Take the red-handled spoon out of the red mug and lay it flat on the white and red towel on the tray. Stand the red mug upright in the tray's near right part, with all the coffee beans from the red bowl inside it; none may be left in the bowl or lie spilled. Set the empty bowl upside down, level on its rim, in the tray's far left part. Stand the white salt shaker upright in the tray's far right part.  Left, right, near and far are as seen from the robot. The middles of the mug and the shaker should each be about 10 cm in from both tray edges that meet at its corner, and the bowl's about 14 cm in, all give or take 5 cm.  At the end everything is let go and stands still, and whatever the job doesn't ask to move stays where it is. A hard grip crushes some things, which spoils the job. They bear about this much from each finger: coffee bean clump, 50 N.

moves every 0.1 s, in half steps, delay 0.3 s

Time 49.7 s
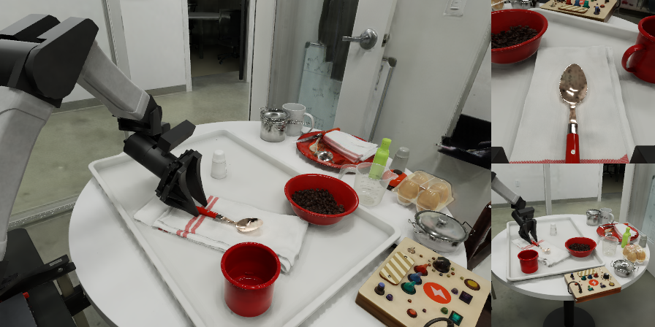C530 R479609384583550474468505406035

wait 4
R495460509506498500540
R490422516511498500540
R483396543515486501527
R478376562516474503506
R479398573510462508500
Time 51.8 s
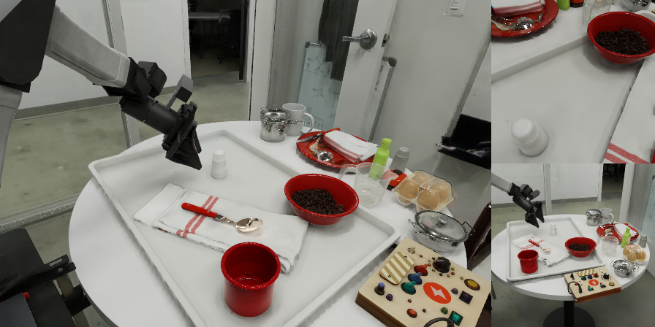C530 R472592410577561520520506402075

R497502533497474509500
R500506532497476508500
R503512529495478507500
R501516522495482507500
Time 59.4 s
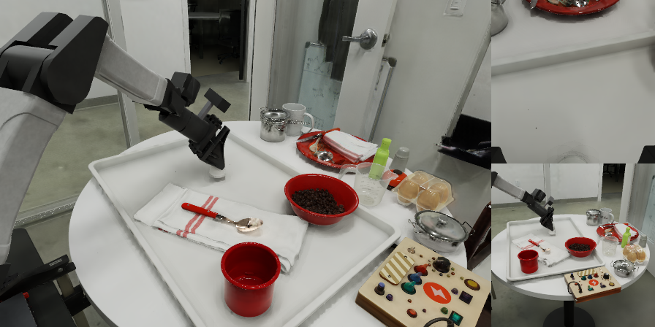C530 R482601422563569536546505411037

R568454433504462495490
R557470452504456495490
R528472480506460494490
R524458485511458493490
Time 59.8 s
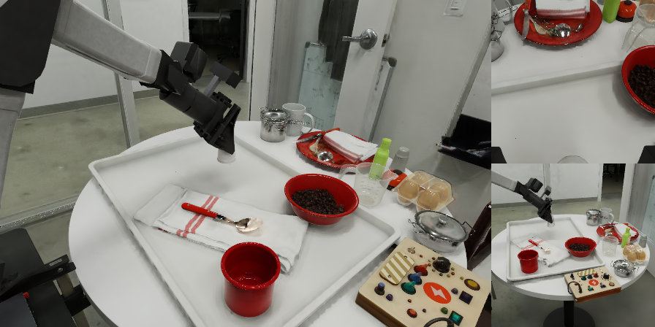C530 R494584405562567541550506414037

R531444483514456490490
R546438472514454490490
R543442473512464489490
R542454472510464491490
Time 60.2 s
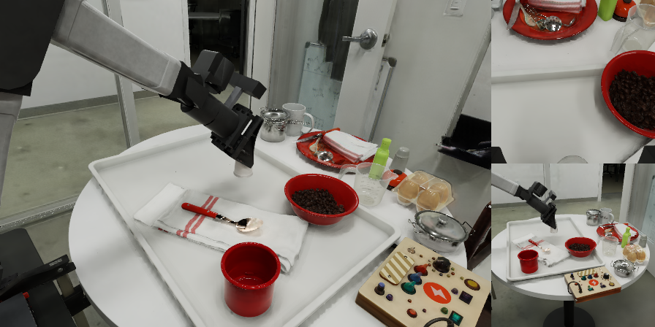C530 R500587398556569546560504420037

R536464475507460492490
R537468473506454494490
R533468478506460494490
R542472472506462496490
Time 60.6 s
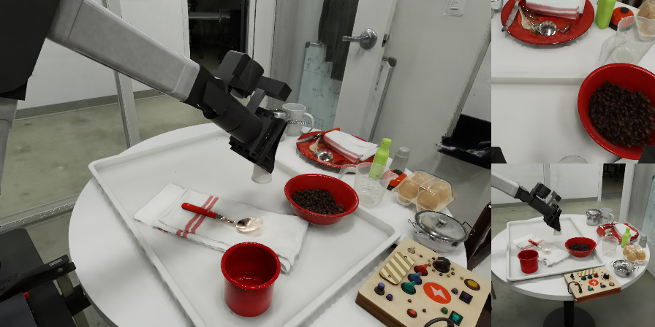C530 R510585389549569552570504429037

R541480474505458498490
R545492469502456501490
R528504476501462503490
R526504469499462504490
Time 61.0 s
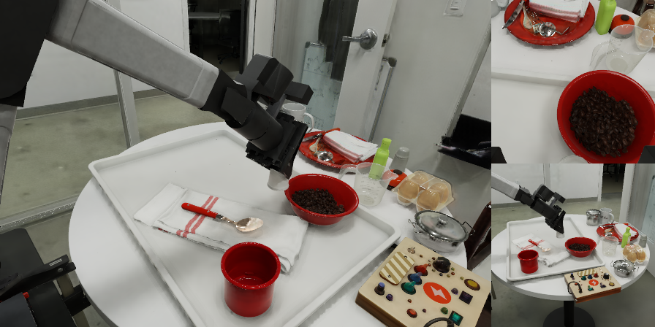C530 R519583381545568558577504436037

R526496467501458503490
R538486465502456501490
R528484474504462499490
R528496468502464501490
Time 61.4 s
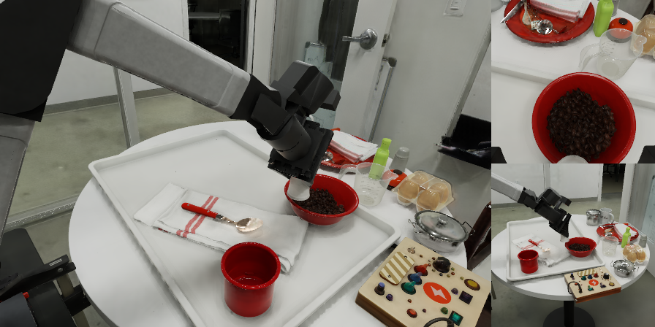C530 R528584373537569562584504446037

R526508467503460503490
R530516470503458503490
R527534471503462503490
R521550469503466503490
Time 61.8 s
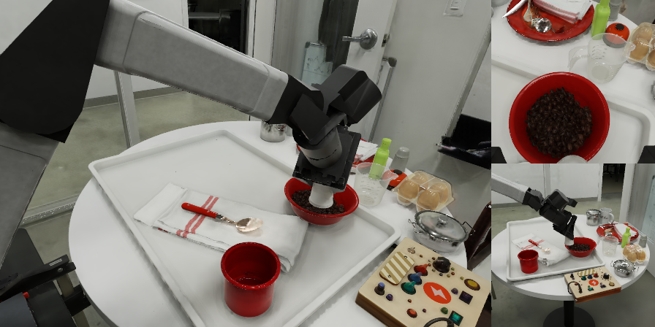C530 R538582365530569566590503457037

R507542486505472504490
R500546500506476500490
R499542508507480498490
R504530514508484494490
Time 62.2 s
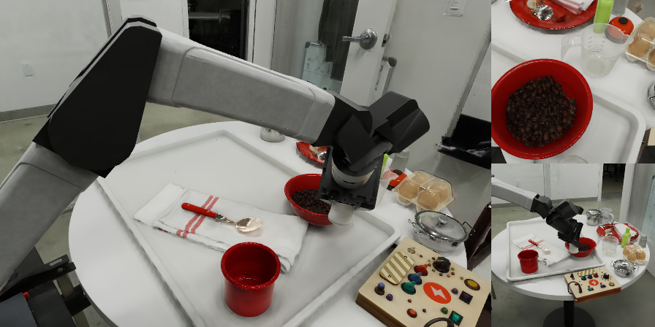C530 R546589358520570568595504468037

R505532515508486494490
R507528515509490493490
R509524518510490491490
R507520517510492491490
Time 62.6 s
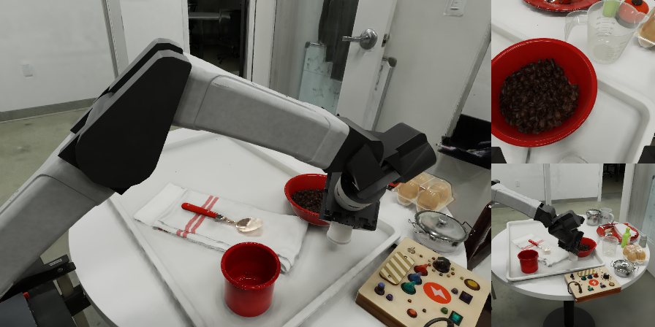C530 R546597356514572568596506473037

R504522514508492494490
R498526512508492496490
R498528512507492498490
R498526512508492496490
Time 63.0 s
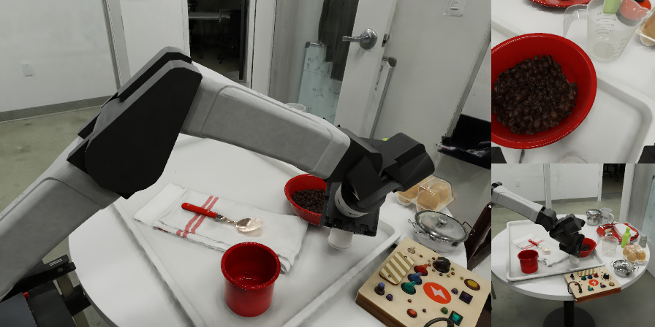C530 R548600356515571569596505474037

R498526512508492496490
R498520512508492496490
R495514513510492497490
R495510513508492496490
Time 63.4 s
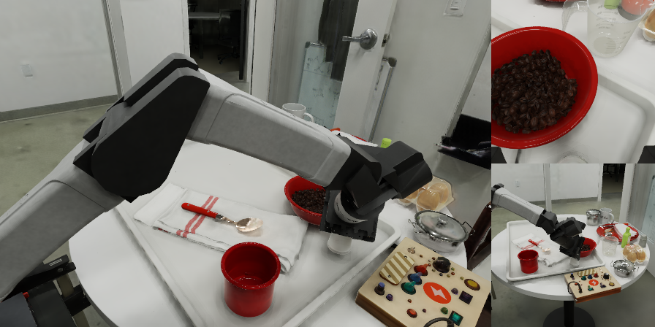C530 R548603357515571569596505474037

R495508513508492496490
R494506511508492496490
R494508511507492498490
R495506509507494498490
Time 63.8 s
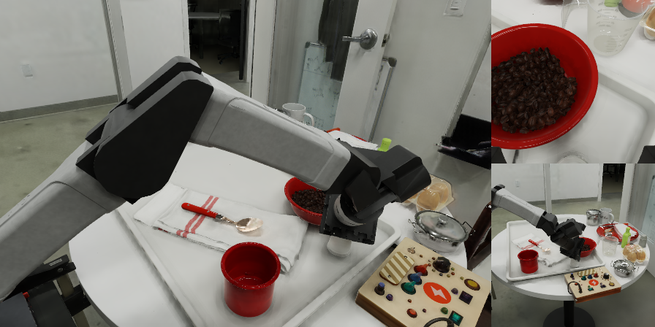C530 R548604357515571569596505474037

R497502508505496498490
R499500504
R501496503
hold
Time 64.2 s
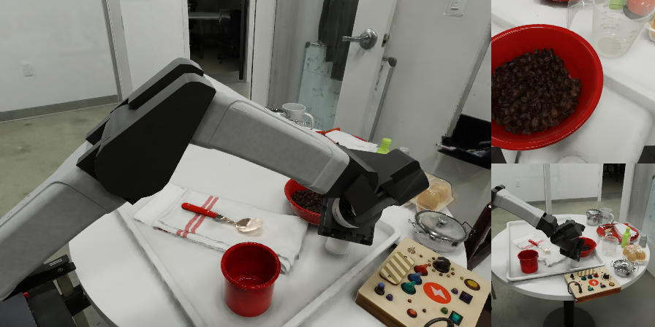C530 R548606358513569571597505477037

hold
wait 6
R501498498500500500524
R501498498500500500524
R500498500500500500520
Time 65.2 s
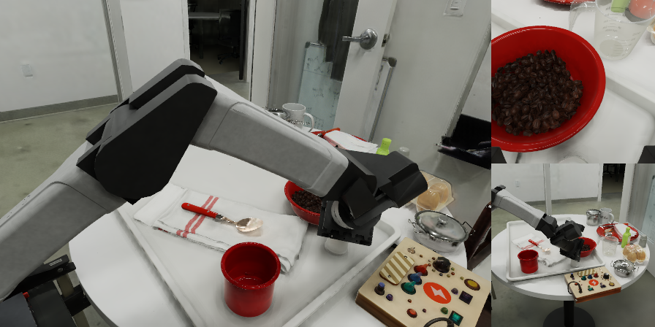C530 R548606358513568572597505478037

hold
hold
hold
hold
